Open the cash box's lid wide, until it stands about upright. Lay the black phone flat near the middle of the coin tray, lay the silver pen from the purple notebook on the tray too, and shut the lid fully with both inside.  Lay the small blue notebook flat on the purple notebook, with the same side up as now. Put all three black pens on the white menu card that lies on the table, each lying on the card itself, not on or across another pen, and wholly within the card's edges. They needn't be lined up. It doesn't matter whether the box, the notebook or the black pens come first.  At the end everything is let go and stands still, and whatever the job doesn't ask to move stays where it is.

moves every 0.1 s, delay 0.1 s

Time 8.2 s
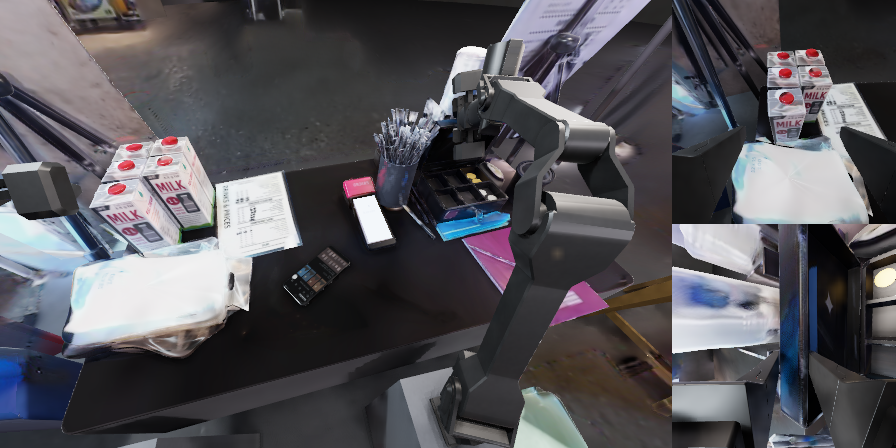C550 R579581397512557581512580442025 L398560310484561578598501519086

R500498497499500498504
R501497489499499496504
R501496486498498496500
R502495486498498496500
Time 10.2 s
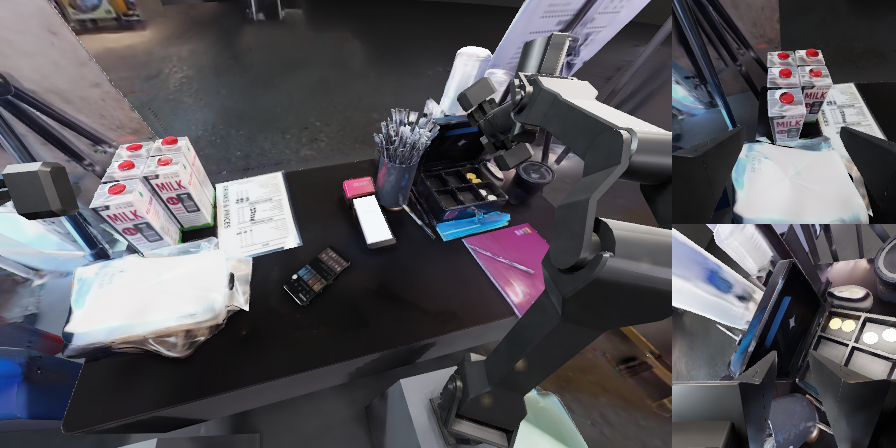C550 R586577379515562577556559442029 L398560310484561578598501519086

R502500495498498497500
R503501494498498496500
R503502494499498496500
R503501495499498497500
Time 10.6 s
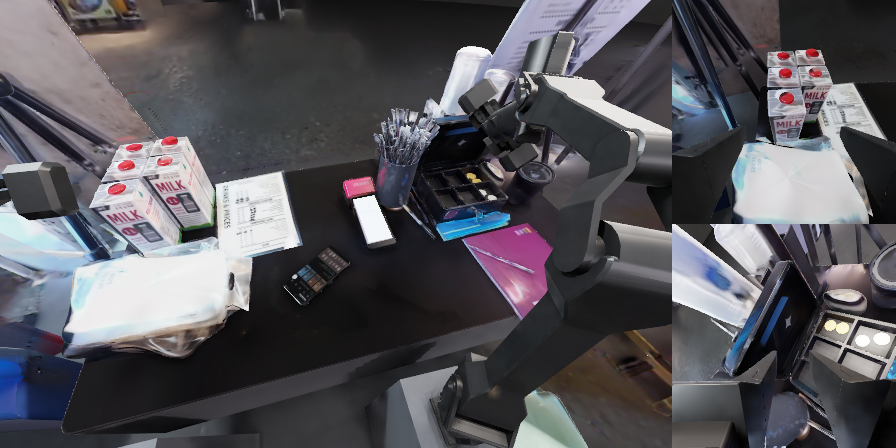C550 R587577377516562577560555442029 L398560310484561578598501519086

R502500495499498497500
R502500496499498497500
R502500496499498497500
R502501496498498497500
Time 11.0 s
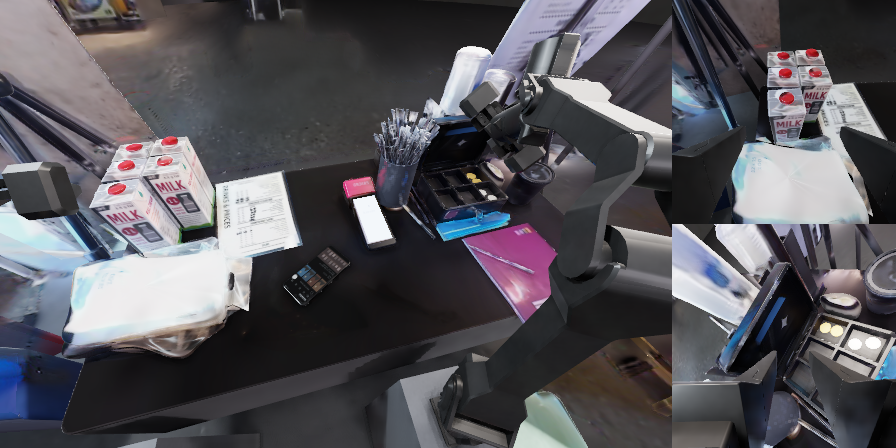C550 R588577375516563576564552444029 L398560310484561578598501519086

R502501497
R501501497499499498500
R502500497500498498500
R503501496499498497500
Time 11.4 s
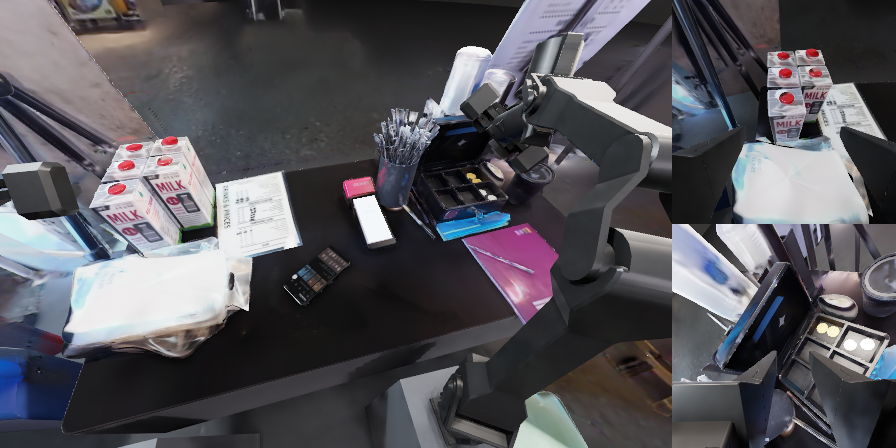C550 R588577374516563576567549444029 L398560310484561578598501519086

R503501495499498497500
R502501496498498497500
R501501497
hold
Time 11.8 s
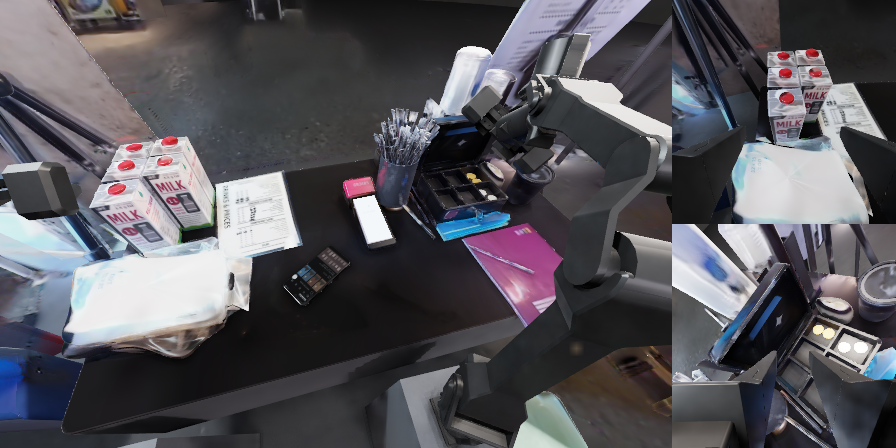C550 R589577373516563576570547446029 L398560310484561578598501519086

hold
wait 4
R499503500500499499500
R496511498498496497500
R493520495496492494500
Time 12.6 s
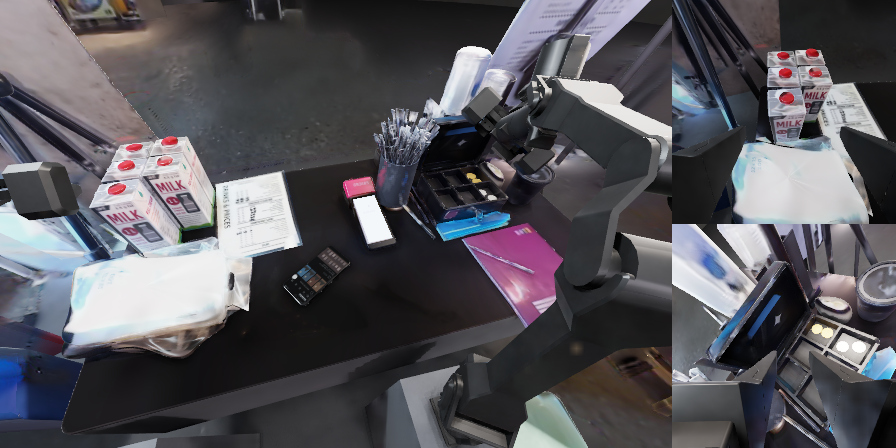C550 R589578372516564575571545446029 L398560310484561578598501519086

R489529492494487491500
R486536489493483489500
R483540485493480488500
R481544481492479487500
